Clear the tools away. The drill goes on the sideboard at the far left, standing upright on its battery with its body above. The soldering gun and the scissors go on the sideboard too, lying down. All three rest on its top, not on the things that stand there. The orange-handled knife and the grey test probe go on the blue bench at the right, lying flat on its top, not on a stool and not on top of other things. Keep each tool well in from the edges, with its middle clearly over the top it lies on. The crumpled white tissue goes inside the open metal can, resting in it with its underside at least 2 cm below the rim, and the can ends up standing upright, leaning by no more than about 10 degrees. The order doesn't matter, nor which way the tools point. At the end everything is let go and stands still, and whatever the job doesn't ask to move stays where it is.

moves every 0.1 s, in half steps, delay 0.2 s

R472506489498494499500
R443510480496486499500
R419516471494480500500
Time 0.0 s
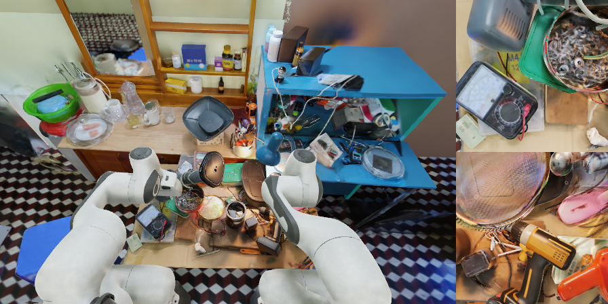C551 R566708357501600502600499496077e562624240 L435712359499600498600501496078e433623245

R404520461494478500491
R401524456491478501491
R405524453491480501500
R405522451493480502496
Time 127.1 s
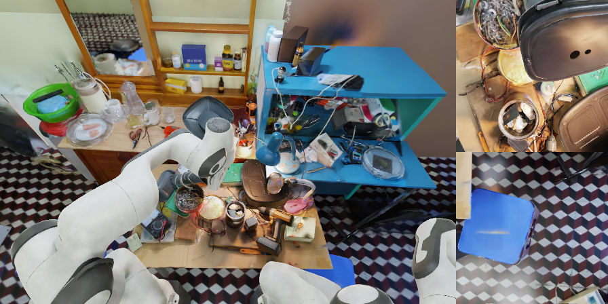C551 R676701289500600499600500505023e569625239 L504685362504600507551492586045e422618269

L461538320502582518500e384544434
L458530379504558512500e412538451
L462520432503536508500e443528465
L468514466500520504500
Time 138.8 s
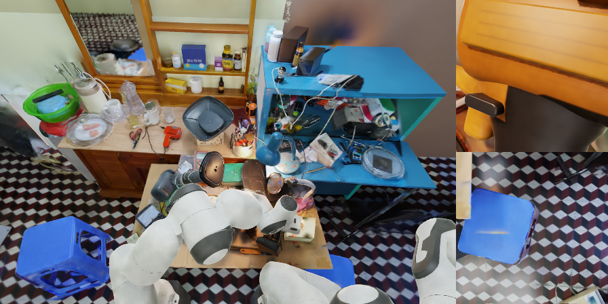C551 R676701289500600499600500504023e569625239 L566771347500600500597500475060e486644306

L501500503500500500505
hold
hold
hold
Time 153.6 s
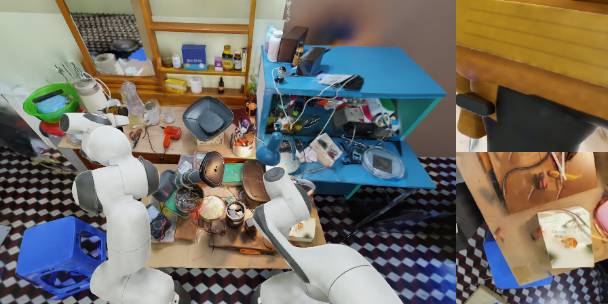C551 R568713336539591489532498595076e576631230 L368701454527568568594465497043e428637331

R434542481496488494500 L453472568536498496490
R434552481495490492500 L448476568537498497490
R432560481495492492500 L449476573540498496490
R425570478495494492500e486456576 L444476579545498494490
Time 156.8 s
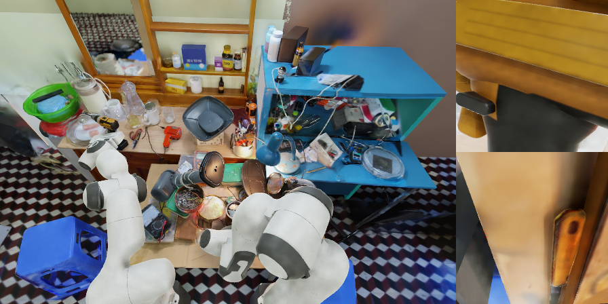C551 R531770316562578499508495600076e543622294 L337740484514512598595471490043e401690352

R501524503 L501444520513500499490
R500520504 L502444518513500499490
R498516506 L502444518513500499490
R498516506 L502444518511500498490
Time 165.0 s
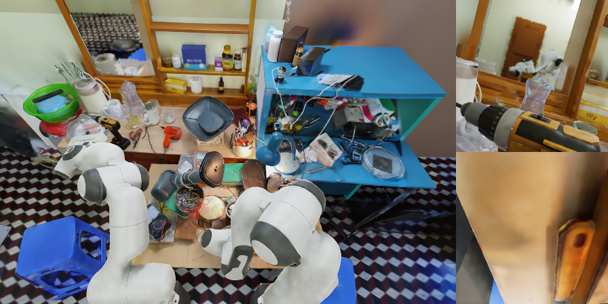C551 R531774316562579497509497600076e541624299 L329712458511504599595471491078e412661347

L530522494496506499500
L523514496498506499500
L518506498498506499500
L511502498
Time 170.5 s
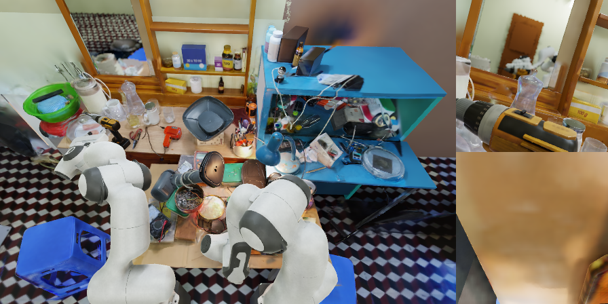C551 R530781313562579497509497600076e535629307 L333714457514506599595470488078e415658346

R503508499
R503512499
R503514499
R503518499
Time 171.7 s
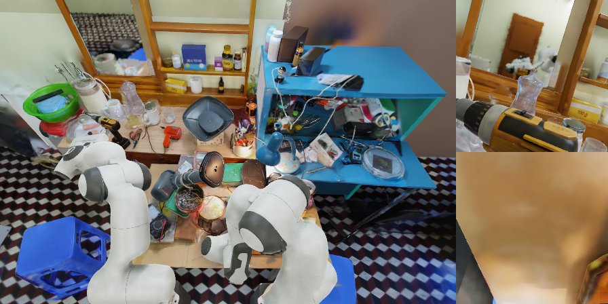C551 R530781313562579500507495600076e535629307 L333714457514506599595470488078e415658346

R500504500
R500510500
R500510500
R500510500
R500510500
R500510500
R500510500
R500510500
R500510500
R500510500
R500510500500500500494
R501510498500500500494
R499510497500502500495
R497510492
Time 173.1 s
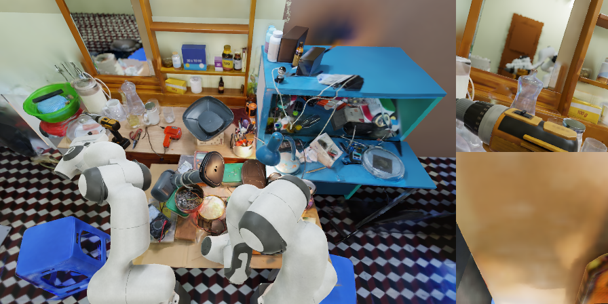C551 R531781314562579500507495600067e535629307 L333714457514506599595470488078e415658346

R497508492498502499491
R497508492
R497506492498500499492
R496506494
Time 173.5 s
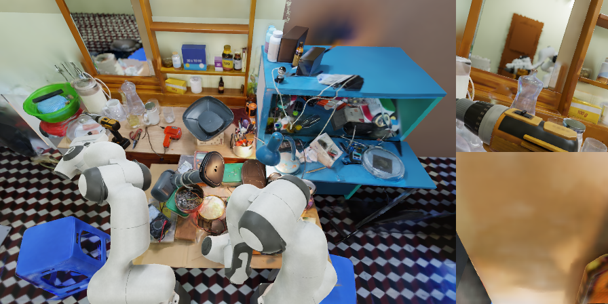C551 R531782314561579500507494600056e535629307 L333714457514506599595470488078e415658346

R496506494498500499492
R498504495
R497502497500500500492
R496500499
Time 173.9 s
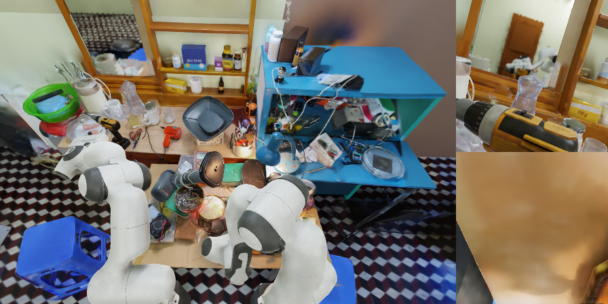C551 R531782313562579499507495600045e534630308 L333714457514506599595470488078e415658346

R496500500500500500492
R496498500
R496498500500500500492
R496498500
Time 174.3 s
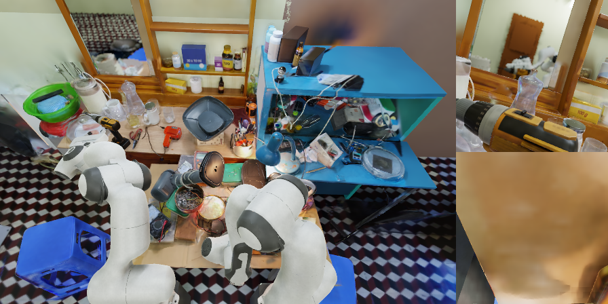C551 R531783312562579499507495600035e534630308 L333714457514506599595470488078e415658346

R496498499500500500492
hold
R499498497500502500492
hold
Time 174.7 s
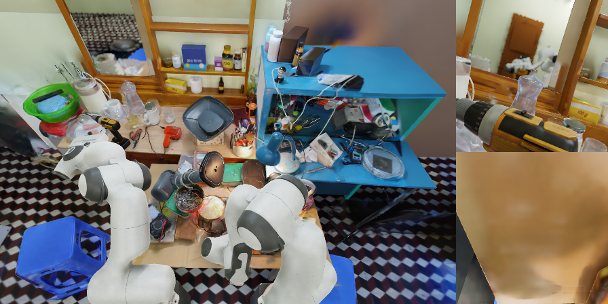C551 R530783312561579500507495600025e534630308 L333714457514506599595470488078e415658346

R501498498500502500492
hold
R501498498500502500492
R501498496
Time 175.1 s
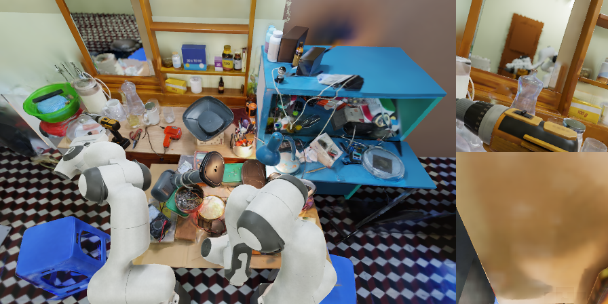C551 R530783312561579500507495600014e534630308 L333714457514506599595470488078e415658346

R501498496500500500494
hold
R501498498500500500492e507500505
Re509500505
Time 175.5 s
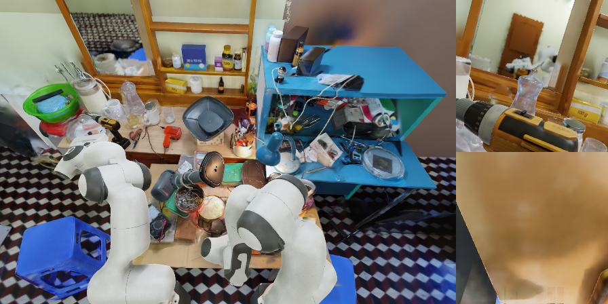C551 R530783312561579499508495600002e534630308 L333714457514506599595470488078e415658346

R503498499
R506496500
R508484507
R508470512
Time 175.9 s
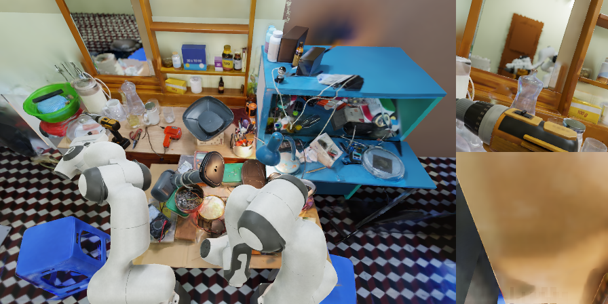C551 R530782311561579499508495600000e535630308 L333714457514506599595470488078e415658346

R527462514
R544458519
R556458517
R551466511
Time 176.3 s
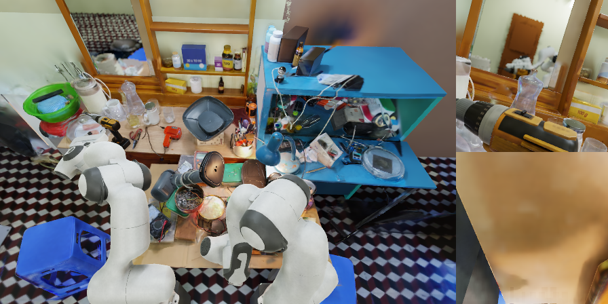C551 R531780312562579498509495599000e537628307 L333714457514506599595470488078e415658346

R548472508502496501538
R542478507501494503538
R540482509501494503529
R537486510500492504507
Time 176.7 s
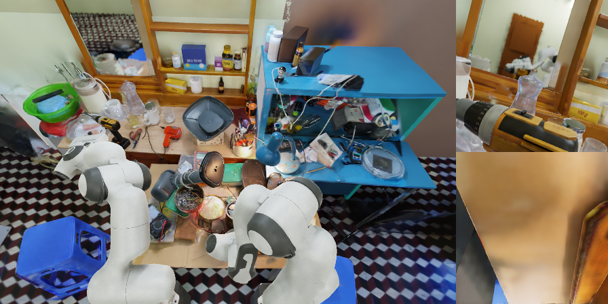C551 R537777313563578497511495599031e541625303 L333714457514506599595470488078e415658346

R534488511500492504500
R531488510500492504500
R529488509500494504500
R526488510500492506500
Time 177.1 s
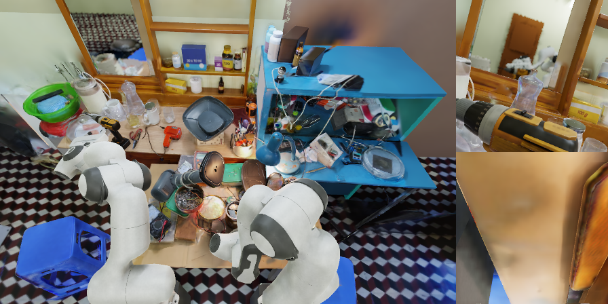C551 R541777313563577497511495599036e542624302 L333714457514506599595470488078e415658346

R522490510500492506500
R516490508500492506500
R512490507502492507500
R508492507502492505500
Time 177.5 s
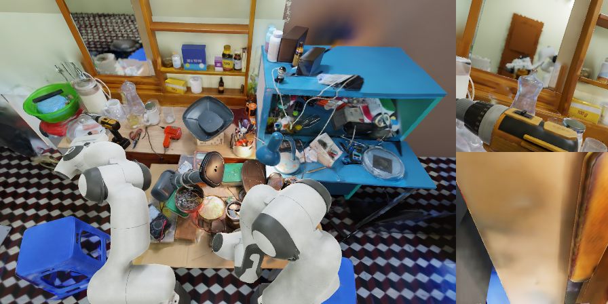C551 R543776314563577497511495599036e543624302 L333714457514506599595470488078e415658346

R508492507502492505500
R508492507502494505500
R509492505500496504500
R507494503
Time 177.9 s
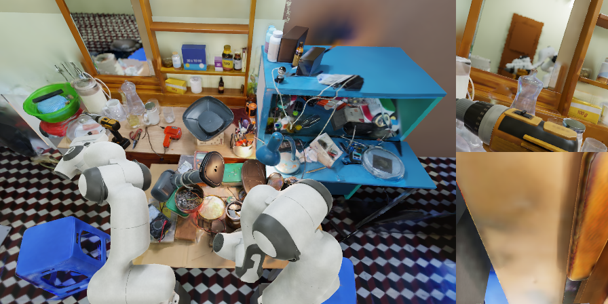C551 R544776314563578498509495599036e544623301 L333714457514506599595470488078e415658346

R504496501
R501498503
hold
hold
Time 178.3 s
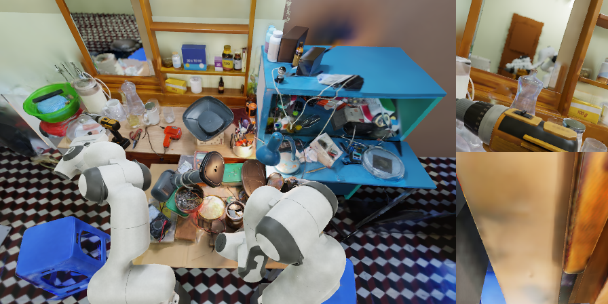C551 R545775314562579499508495600036e545623299 L333714457514506599595470488078e415658346

hold
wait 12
R483508494498490499525
R471510491496484499525
R466512489496480499512
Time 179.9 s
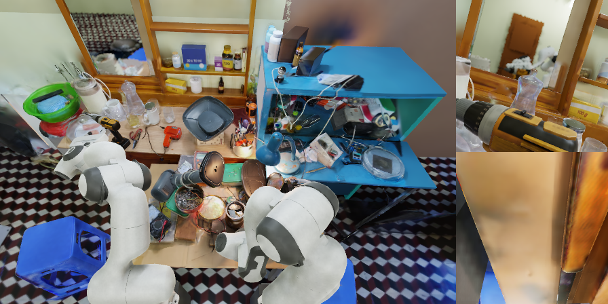C551 R545775315561579499507495600049e545623299 L333714457514506599595470488078e415658346

R463516486498480499512
R464518486498480499514
R470518489499482497509
R475514488501486498500
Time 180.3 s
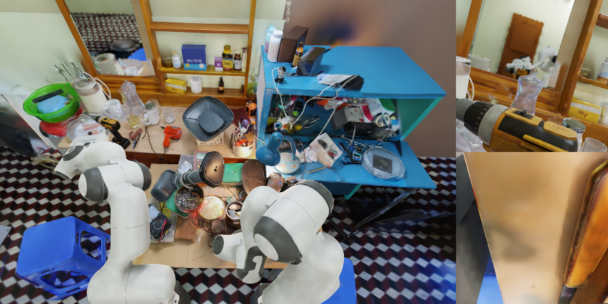C551 R541776314561579502499498600077e543624301 L333714457514506599595470488078e415658346

R480516490503492499500
R485518494503494499500
R489520496
R489520494
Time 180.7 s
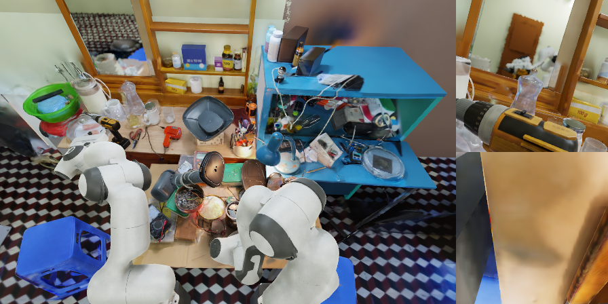C551 R539778313561579504494500600076e541625303 L333714457514506599595470488078e415658346

R491516495
R491512495
R493508497
R493504497506500500500
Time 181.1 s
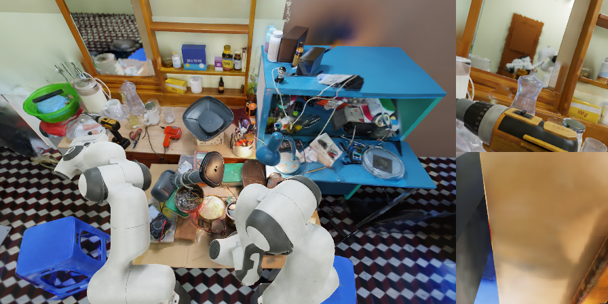C551 R539780313561579504493501600076e540627306 L333714457514506599595470488078e415658346

R493502497506500500500
R493502497506500500500
R495502496
R497502497
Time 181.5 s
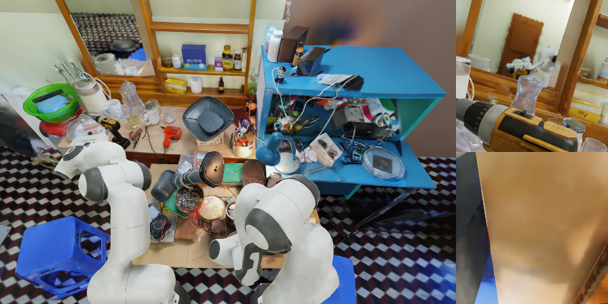C551 R538780313561579505494499600076e539627307 L333714457514506599595470488078e415658346

hold
hold
hold
hold
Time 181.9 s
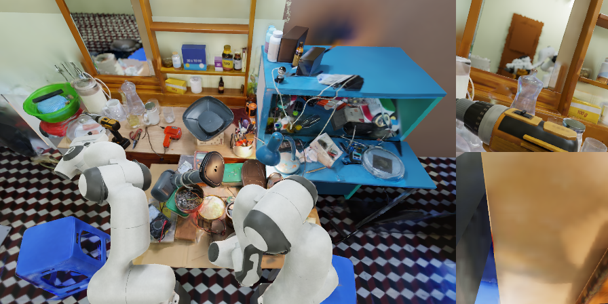C551 R538781312561579506493498600076e538627306 L333714457514506599595470488078e415658346

R499504502
R499506504
R500510504
R499510502
R500512500
R500512500
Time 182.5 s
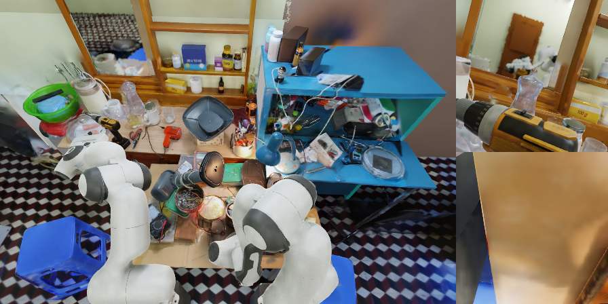C551 R538782313561579506493498600076e538628307 L333714457514506599595470488078e415658346

R500512500
R500500500
hold
hold
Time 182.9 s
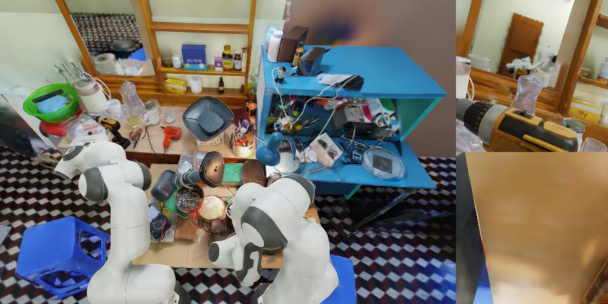C551 R538782313561579507493497600076e537629309 L333714457514506599595470488078e415658346

hold
R500506500
R500512500
R500512500
R500512500
R500512500
R500510500
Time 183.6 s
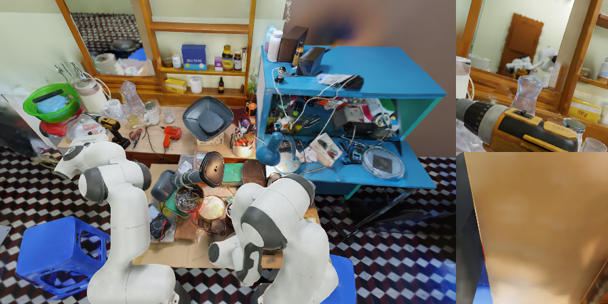C551 R538783313561579507493496600076e537629309 L333714457514506599595470488078e415658346

R500510500
R500510500
R500510500
R500510500
R500510500498500499495
R500508500498500499495
R500508496496500499492
R502508490
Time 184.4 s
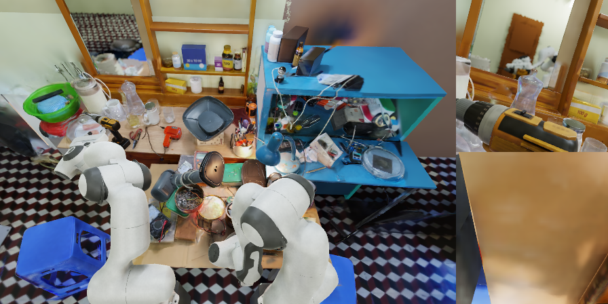C551 R538783314561579508493495600067e537629309 L333714457514506599595470488078e415658346

R502508490496500500492
R501508485
R501508485496500500492
R503508482
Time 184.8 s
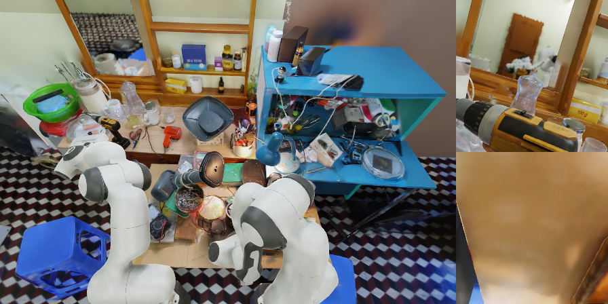C551 R538783315561579508493495600058e537629309 L333714457514506599595470488078e415658346

R503508482494500500492
R503508480494500500500
R503508480494500500492
R503502480494500500500e503502503
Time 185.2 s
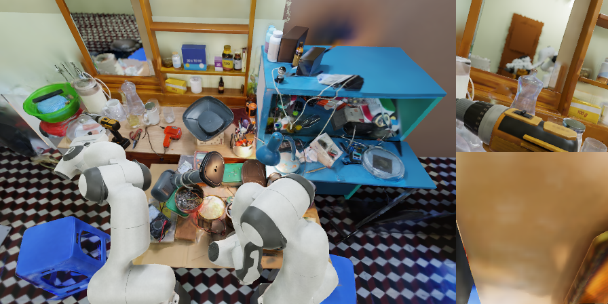C551 R537782315561579509493494600047e537629309 L333714457514506599595470488078e415658346

R504502478494500500492
R504502478494500500500
R504502478494500500491
R504502478494500500500
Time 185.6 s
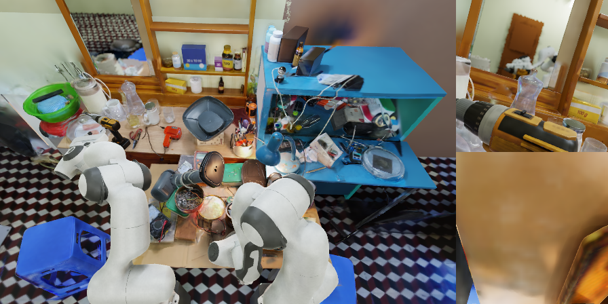C551 R537782315561579509493494600036e537629309 L333714457514506599595470488078e415658346

R504502478494500500491
R504496478494502500500e509496499
R504496478494502500492
R504496478494502500500
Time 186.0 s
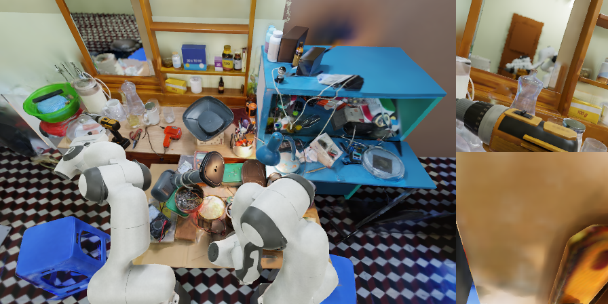C551 R537782315561579509493494600026e537629309 L333714457514506599595470488078e415658346

R506496479494502500493
R507498481494504500500
R508496484494504500491
R508498484496504500500
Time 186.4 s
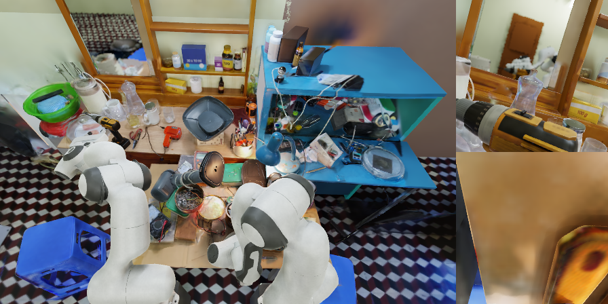C551 R537782314561579509491495599014e537629309 L333714457514506599595470488078e415658346

R508496486496504500494
R508498484496504500500
R508498486496504500491
R508498484496504500500
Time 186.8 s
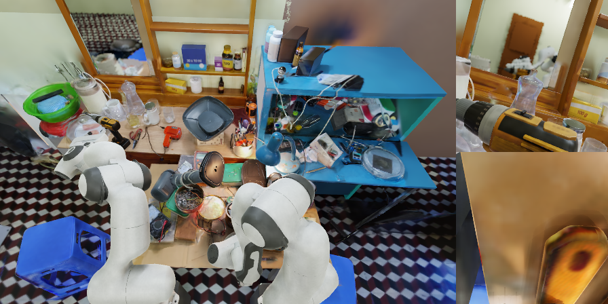C551 R537782314561579509492495600004e537629309 L333714457514506599595470488078e415658346

R508496484496504500500
R508494486496504500500
R508478490496504500500
R508462497496504500500
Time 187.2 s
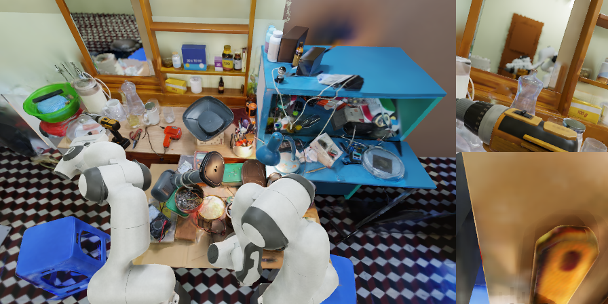C551 R537782313561579509491495599000e537629308 L333714457514506599595470488078e415658346

R517454500496510500500
R525446512500514500500
R532448517500514500538
R536452518500514500538
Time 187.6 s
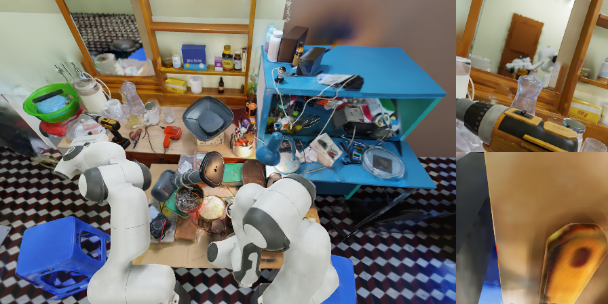C551 R537781312561579503496499600000e539628307 L333714457514506599595470488078e415658346

R536460514498514499529
R530466511498512499508
R522470509500508500500
R518474509
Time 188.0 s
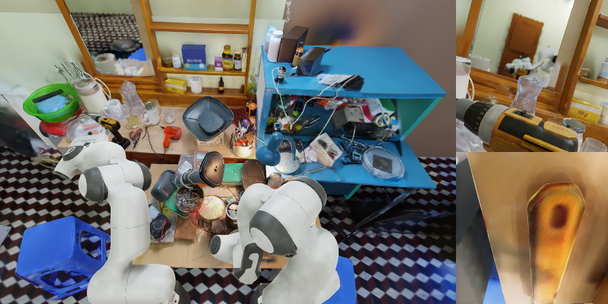C551 R540778313561579498503501600039e542625304 L333714457514506599595470488078e415658346

R516474508
R514476508
R514476508
R511476511
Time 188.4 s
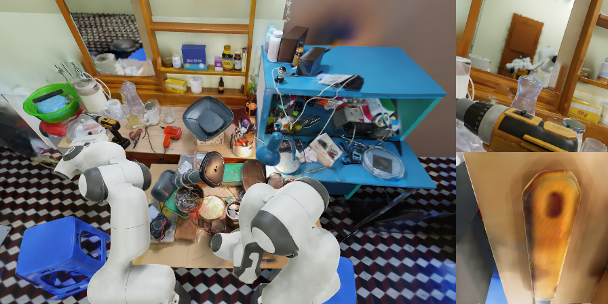C551 R541777313561579496505501600038e543625303 L333714457514506599595470488078e415658346

R508478514
R504484512
R500490511
R499496504
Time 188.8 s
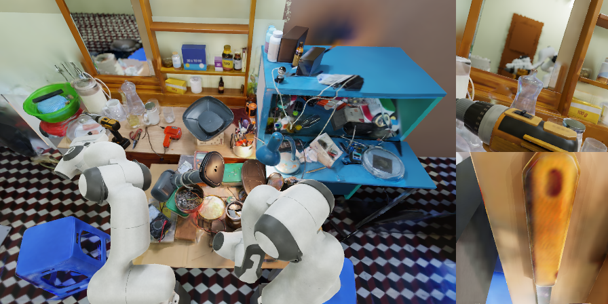C551 R543775314561579496505501600038e545623300 L333714457514506599595470488078e415658346

hold
R496504499
R496504499
R496504499
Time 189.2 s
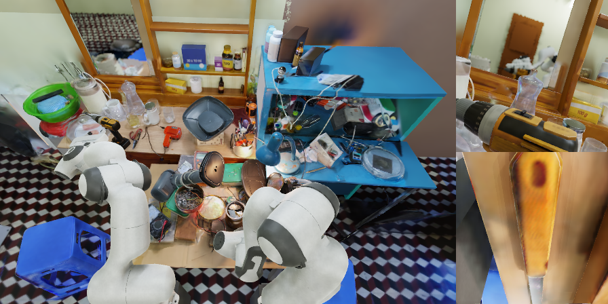C551 R543774314561579497505499600038e546622298 L333714457514506599595470488078e415658346

R496504499
R496504499
R496504499
R496504499
R498504499
R498504499
R498504499
R498504499
R497504501
R497504501
R497504503
R497502503
hold
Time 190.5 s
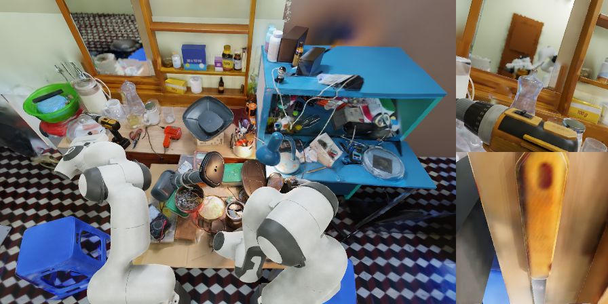C551 R542774314561579497505500600038e545622298 L333714457514506599595470488078e415658346

hold
hold
hold
hold
